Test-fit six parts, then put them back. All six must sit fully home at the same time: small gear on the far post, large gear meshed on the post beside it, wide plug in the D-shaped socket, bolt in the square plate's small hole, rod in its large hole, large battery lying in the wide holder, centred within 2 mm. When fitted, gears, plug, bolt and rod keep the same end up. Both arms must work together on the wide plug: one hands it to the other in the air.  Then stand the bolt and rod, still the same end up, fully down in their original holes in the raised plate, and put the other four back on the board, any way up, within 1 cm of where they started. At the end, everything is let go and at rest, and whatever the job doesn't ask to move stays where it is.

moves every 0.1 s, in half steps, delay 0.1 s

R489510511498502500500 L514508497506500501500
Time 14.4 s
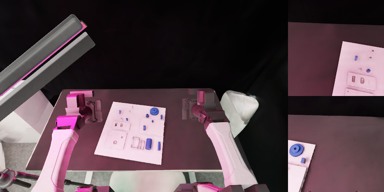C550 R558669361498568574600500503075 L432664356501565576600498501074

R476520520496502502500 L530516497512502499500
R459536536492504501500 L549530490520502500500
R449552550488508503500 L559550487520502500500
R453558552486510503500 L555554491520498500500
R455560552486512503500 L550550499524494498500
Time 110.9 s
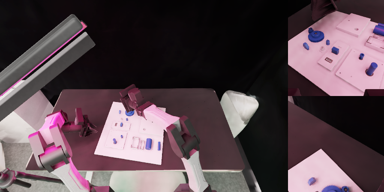C550 R473694396450553568577491564052 L427703358583546532537499407028

R533498421482474472500
R534500413480472472500
R536496407481470470500
R531492420482476476500
R534486415482474476505
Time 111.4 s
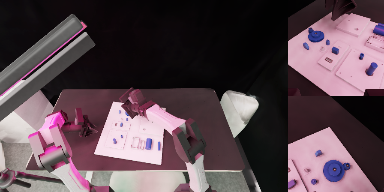C550 R480696384453569556565483574056 L427703358583546532537499407028

R536484409482472474505
R531486422484476480500
R536486415482474476500
R540488409480472472500
R535490421482478478500
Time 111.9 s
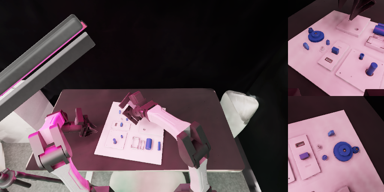C550 R486696373458579545552480583062 L427703358583546532537499407028

R538488413482476476505
R544488410480474472505
R539486423484478478500
R542486417484476474500
R548486412482476472500
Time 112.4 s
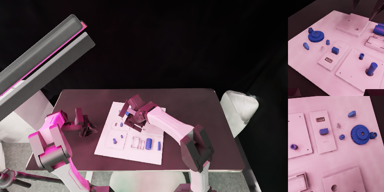C550 R491697361466588532537481591067 L427703358583546532537499407028

R541486425484480476500
R545488426484480474506
R546490432486480473506
R544490440488482475500
R539498447488486477500
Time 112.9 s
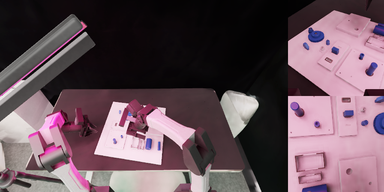C550 R496698349476595520521485597073 L427703358583546532537499407028

R534502455488490481500
R533504463487494483500
R529504466489494485500
R523504472491496487500
R518508478491498489500
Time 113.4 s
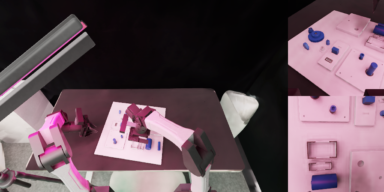C550 R500700344483598514515489598073 L427703358583546532537499407028

R516510481491498489500
R513514485491500489500
R513520485491500489500
R513522485491500489500
R511516487491500489500
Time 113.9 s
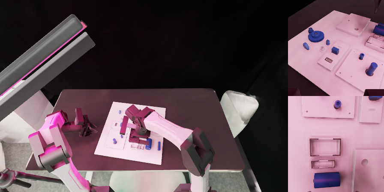C550 R501701343485598512514490599073 L427703358583546532537499407028

R511512489493500491500
R509508489493500493500
R509504491495500493500
R509504491495500493500
R509502491495500493500
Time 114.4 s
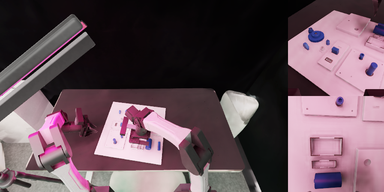C550 R501703342487599510514491599073 L427703358583546532537499407028

R507502493496500496500
R503500494
hold
hold
hold
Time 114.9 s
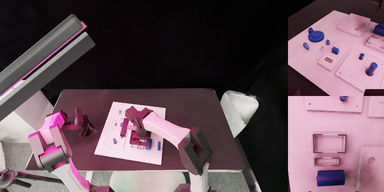C550 R502704341489599508513493599073 L427703358583546532537499407028

R498498502
R498498502
R498498502
R498498502
R498498502
R498498502
R500512502498502498500
R502526500494502495500
R502526500494502495500
R502532498493502493500
R502530498493502493500
R502526498494502495500
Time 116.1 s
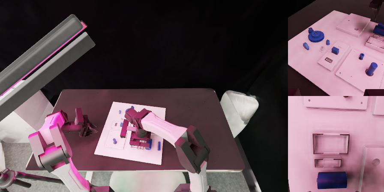C550 R503708340493600505513496599073 L427703358583546532537499407028

R502524498494502495500
R502520500494502495500
R502522500494502495500
R502522500494502495500
R502516500
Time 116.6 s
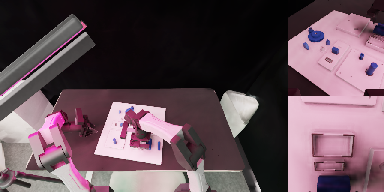C550 R503712340497600501513499599073 L427703358583546532537499407028

R502514500496502498500
R502514500
R502514500
R500510500
R500508500
